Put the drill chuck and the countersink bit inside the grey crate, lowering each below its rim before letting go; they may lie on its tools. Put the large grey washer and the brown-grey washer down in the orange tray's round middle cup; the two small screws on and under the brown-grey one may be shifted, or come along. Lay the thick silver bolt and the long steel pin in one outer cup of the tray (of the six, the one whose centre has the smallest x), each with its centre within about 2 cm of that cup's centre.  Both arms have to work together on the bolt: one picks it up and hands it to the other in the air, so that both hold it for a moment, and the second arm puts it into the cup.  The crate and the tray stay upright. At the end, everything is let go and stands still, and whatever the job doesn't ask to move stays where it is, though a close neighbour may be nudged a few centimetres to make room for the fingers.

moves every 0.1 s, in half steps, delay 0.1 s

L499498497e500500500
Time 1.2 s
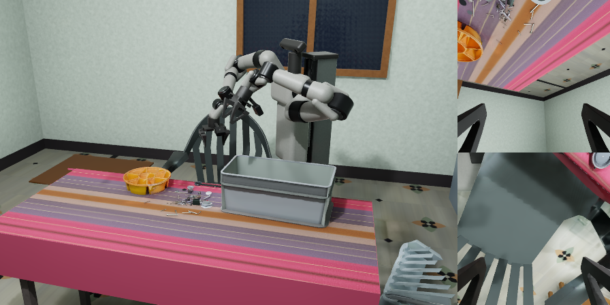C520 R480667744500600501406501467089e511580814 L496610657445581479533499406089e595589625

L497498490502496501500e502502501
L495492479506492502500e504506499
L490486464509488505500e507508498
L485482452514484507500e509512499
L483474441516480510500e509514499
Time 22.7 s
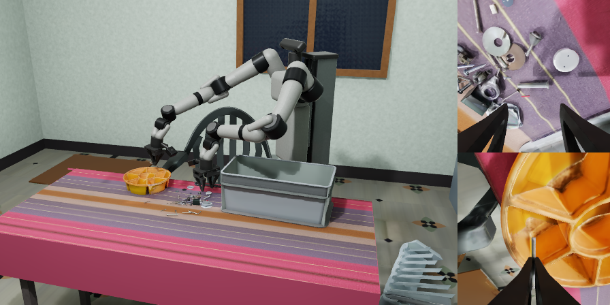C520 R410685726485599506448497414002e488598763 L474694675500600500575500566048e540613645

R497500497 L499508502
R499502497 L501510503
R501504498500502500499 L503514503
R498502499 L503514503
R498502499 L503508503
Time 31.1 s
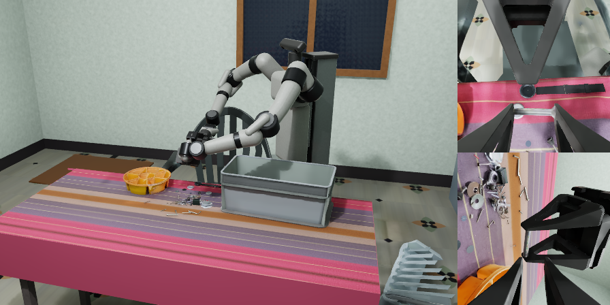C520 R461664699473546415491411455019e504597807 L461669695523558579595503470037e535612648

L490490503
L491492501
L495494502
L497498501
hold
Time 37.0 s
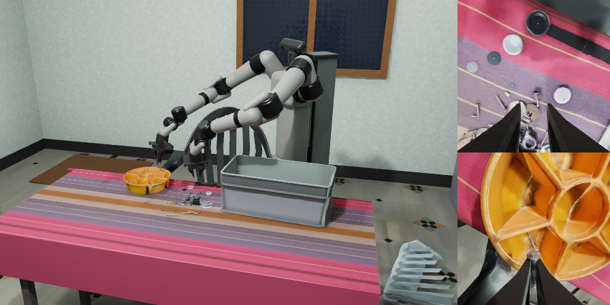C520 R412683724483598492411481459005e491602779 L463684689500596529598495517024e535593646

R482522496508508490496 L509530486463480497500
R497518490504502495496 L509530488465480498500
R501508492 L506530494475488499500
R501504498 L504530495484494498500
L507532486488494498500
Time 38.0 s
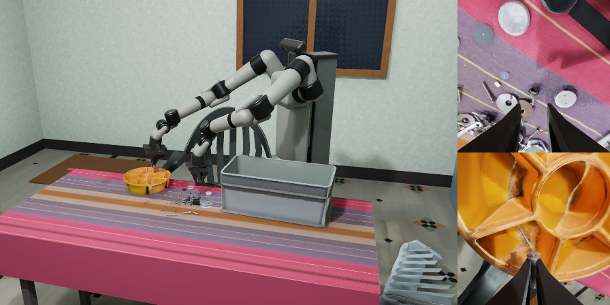C520 R409686724486599496408486462005e489604768 L465693689500600502594500533024e529597655

L502520488
L502518490
L503512492
L503508491
L502506490
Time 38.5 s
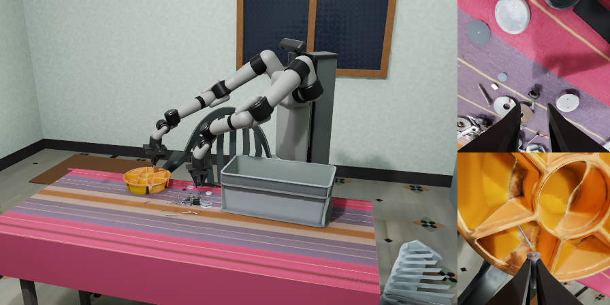C520 R409686724486599497408486462005e489604768 L465696688500600502594500534024e529598656

L503506491
L503506491
L503506491
L501502492
L499500496
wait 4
R500504500
R500508500
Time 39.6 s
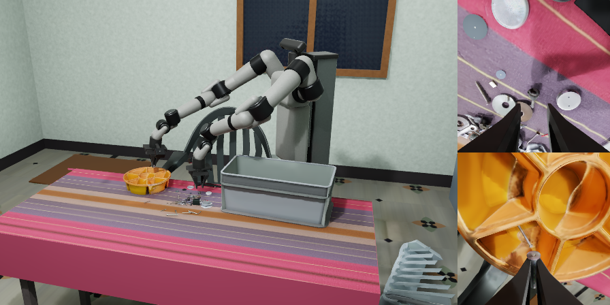C520 R409686724486599497408486462005e489604768 L465696687500600501594500533024e528599656

R503522499499500504496 L498512499498502499500
R503534497 L498522499498506499500
R503544499498500506496 L499532502
R502544494497500508496 L505538504
R502534494498500506496 L505530504
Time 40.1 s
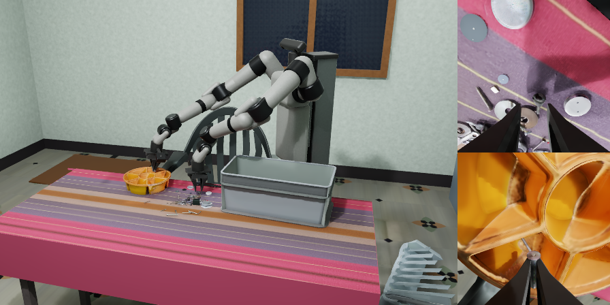C520 R409693723483598496409483462005e490607767 L465701686500600500595501531024e528600657

R501522496 L504518506
R497508497497500503514 L501508504500502500475
R497500497497500503510 L499504502500502500475
R498500499499500502508 L502502501500502500489
L502502501500502500489
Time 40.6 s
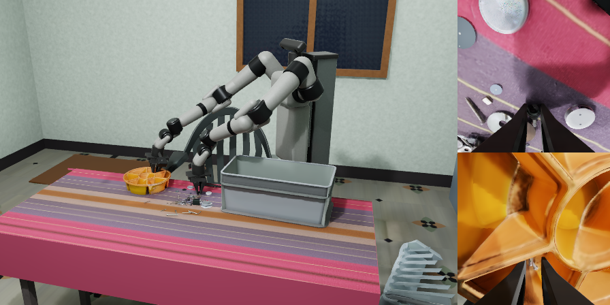C520 R410697723482598495409482462014e490609766 L465703687500600500595500530012e528602658

L502502501500500500489
hold
R498492499
R497486501501500498500
R499474502
R496466505501500496500
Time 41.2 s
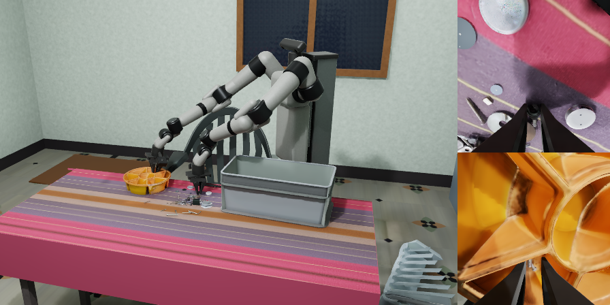C520 R410695722483598494409482462014e490609767 L465703687500600500595500530012e528602658

R494466506503500497500
R496472505
R499480502
R499484504501502496500
R498486506
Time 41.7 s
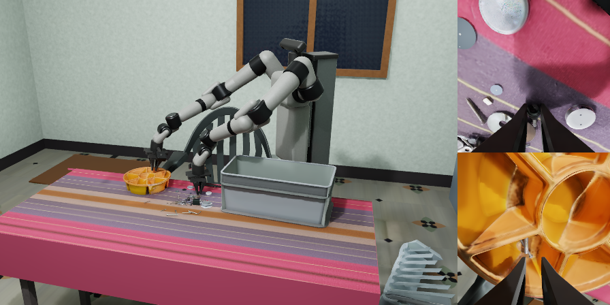C520 R410690723485599495409485462014e490606768 L465703687500600500595500530012e528602658

R499484504
R497482503
R497482503
R498486506503500497500
R501492504
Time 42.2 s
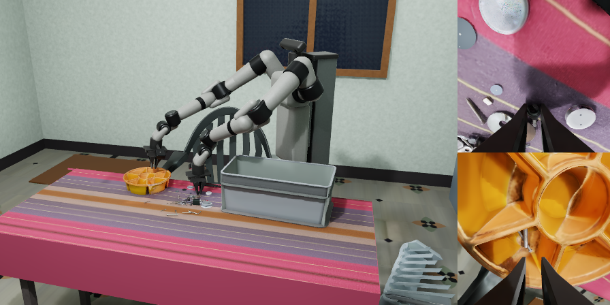C520 R409687723487599495409486462014e489605768 L465703687500600500595500530012e528602658

R499494502
hold
hold
R499496497
R498498499
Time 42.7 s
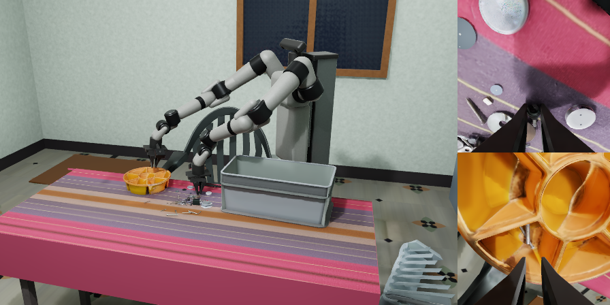C520 R409687724487599496408487462014e489604768 L465703687500600500595500530012e528602658

hold
hold
hold
L502492501
L502482501
L506454496500508500490
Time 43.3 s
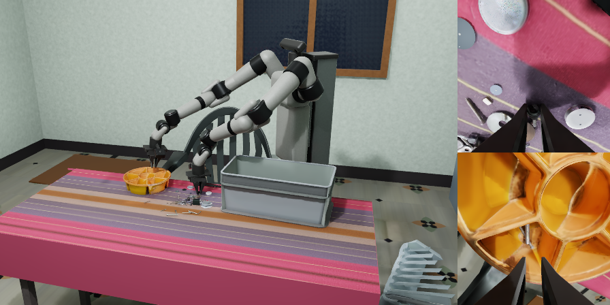C520 R409687724487599496408487462014e489604768 L465703688500600500596500529012e528601657

L509430486500514500490
L508440484501510498490
L511442481501512498490
L524438485501520496490
L526426482501524498490
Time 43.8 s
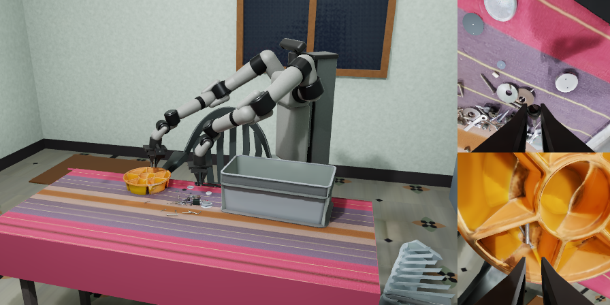C520 R409687724487599496408487462014e489604768 L468689685499600500599501516012e531590652

L511444483500514500490
L516446480499514497490
L526442482499520496490
L525426477498524499490
L510444478499516502490
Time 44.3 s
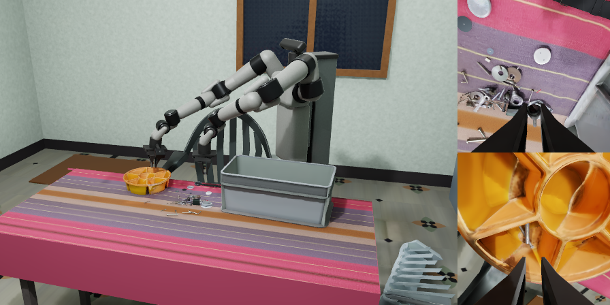C520 R409687724487599496408487462014e489604768 L473674682500600500600500498012e538577647

R506494496 L525454473498516499490
R510490491500498500500 L539452469499520497490
R513488488500496500500 L544442461498524499490
R509494499 L522456468497514501490
R522498491503494499500 L531466467498512499490
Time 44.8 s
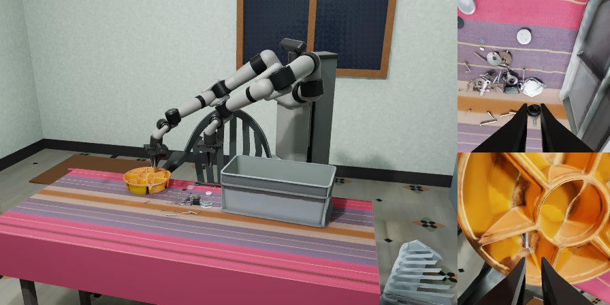C520 R411684721487599495410486459014e489603769 L480663675499600500598501483012e549566642

R539496476503488497500 L546468466499518497490
R548494462501482496500 L558460457499520497490
R530494475501488498500 L533466463498510499490
R534498476503488497500 L538478467500504500490
R544504471506486496500 L552486468500506500490
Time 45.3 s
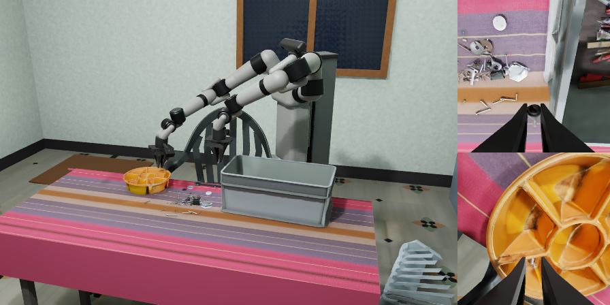C520 R419683714489599496415489449014e490602771 L489657668500600500595501470012e562559639

R560504452504480495500 L566488460498506499490
R544500461501486498500 L536486466
R542500462501486498500 L534498476
R549504460501482496500 L545512476
R559506454504478495500 L560522471
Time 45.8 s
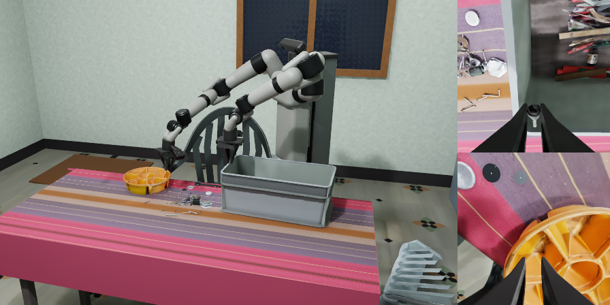C520 R430683705492600497423492437014e490601771 L503658661500600500594500467012e572556638

R545504463501484496500 L537512475
R545506459501482496525 L529520485
R549512458503480497525 L533538486
R559520454503478497515 L547554487
R547512458501482496500 L534538489
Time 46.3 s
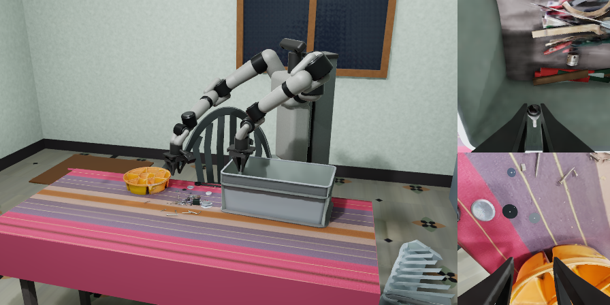C520 R441685694495600498434495425038e490602767 L513667655500600499595500468012e577558636

R546514461501482496500 L520538492
R553522460501480496500 L513550492
R563528455504478495500 L524568492
R549522465502484494500 L519548494
R536524477501490496500 L503540497
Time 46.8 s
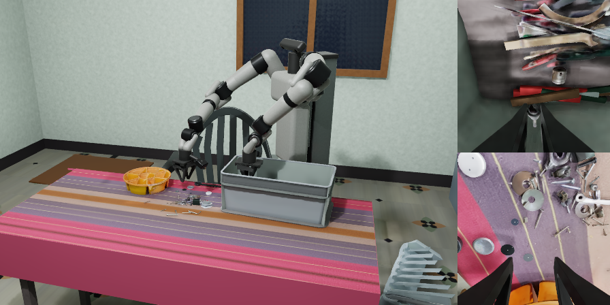C520 R453687683498600498447497415038e491604762 L520680654501600501595499468012e575563634

R526528488503494497500 L492540497
R526532492503494497500 L497544497e481536489
R528528487501492496500 L496534501e486530491
R524522487501492498500 L494528498
R517518494 L496520494
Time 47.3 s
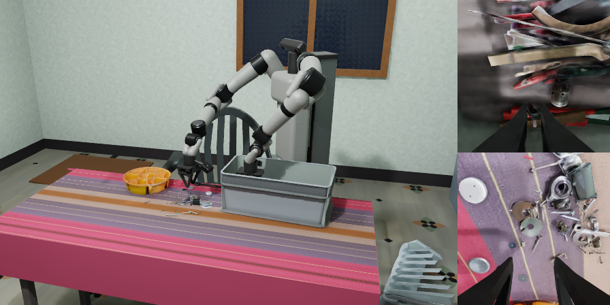C520 R456691680499600499451499413038e491606758 L520689654501600500595499468012e571569632

R513520498 L492514499
R509520499 L490512498
R508518501 L489510496
R509516499 L490508498
R509516499 L488506498
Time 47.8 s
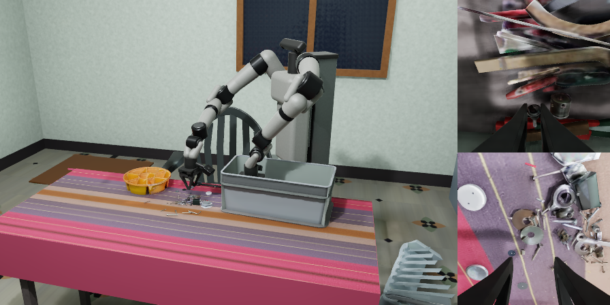C520 R457693680499600500452500412038e492608757 L521693654501600501595499467012e569572632

R509518499 L489506496
R509516499 L488506498
R509512499 L488502498499500502514
R507510498 L488498498499500502514
R507510498 L488494498499500502512
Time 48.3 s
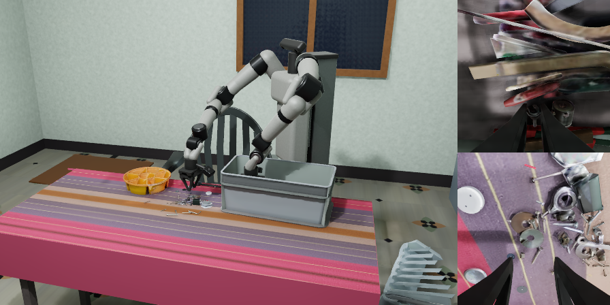C520 R457694680499600500452500412038e492608757 L520695654501600500595499468023e568574632

R506510500 L490494498
R506510500 L491496497
R506508500 L491496497
R504504501 L492496497
L497498501
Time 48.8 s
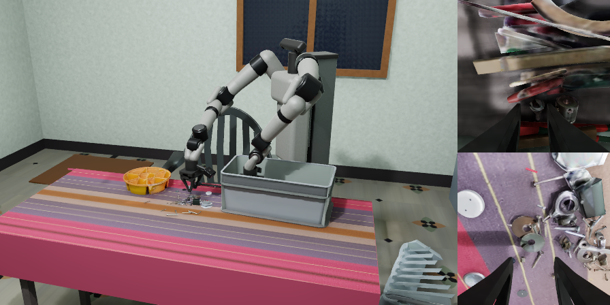C520 R458696680499600500452500412038e492609756 L519695654501600500595499468024e568573632

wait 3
R500512500501498498500 L500482500
R500524500 L500464500
R500530500 L501442498
R501528496 L507430498
R499522496 L506434496
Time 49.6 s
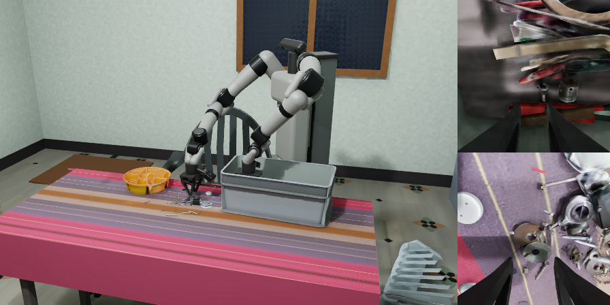C520 R458702681500600501453501412038e493611755 L517685654499600500594501466024e572568633

R499514496 L506436494
R498506495 L507434498
R498502495 L506434500
R498502495498502499483 L503440499
R497500497498502499483 L500448500
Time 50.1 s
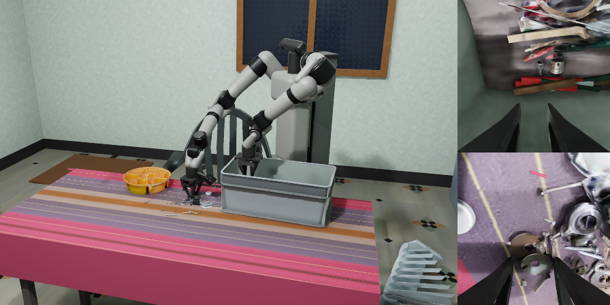C520 R458704680500600500453500412031e494613754 L518669653500600499594500467024e581559636

R498500499500500500491 L497454501
L501464503
L502472501
L504482501
R499500502500502500506 L504486501
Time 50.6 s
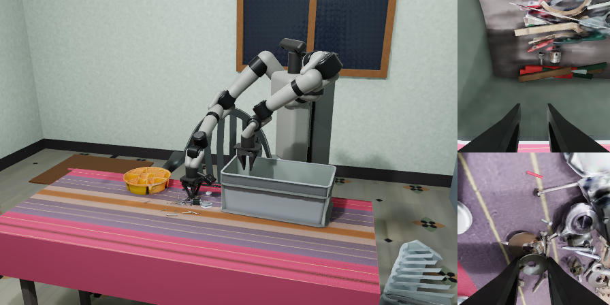C520 R458704680500600500453500412026e494613754 L517661653500600499594500467024e586555637

L503486503
L503486503
L503488503
L503488503
L503488503
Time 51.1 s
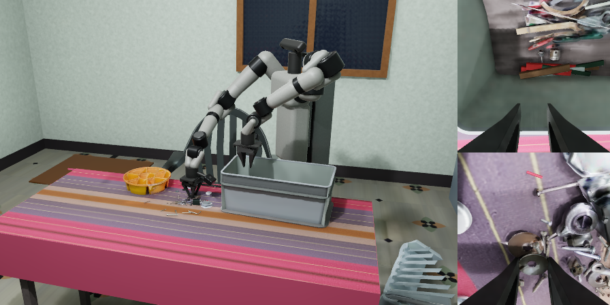C520 R458704680500600500453500412026e494613754 L516658654500600499594500467024e588554638

L503488503
L506494502
L504496501
L506500502
L504500501
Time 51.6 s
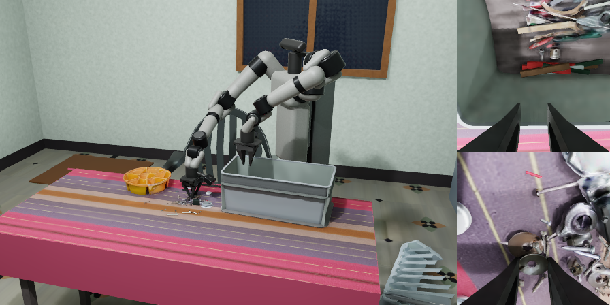C520 R458704680500600500453500412026e494613754 L516656654500600499594500467024e589554638

L504500501
L504500501
L504500501
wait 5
R498490499
R498482499
R480462508497504503500
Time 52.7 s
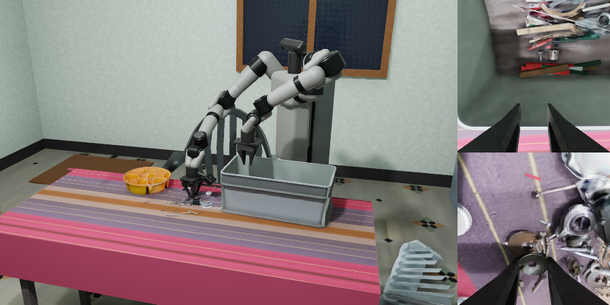C520 R459703679501600499453500412026e493612755 L517656654500600500595500467024e589554638

R462446518495510507500
R430434534493518514500
R412432543491524518500
R410442542491522518500
R421450535490520516500
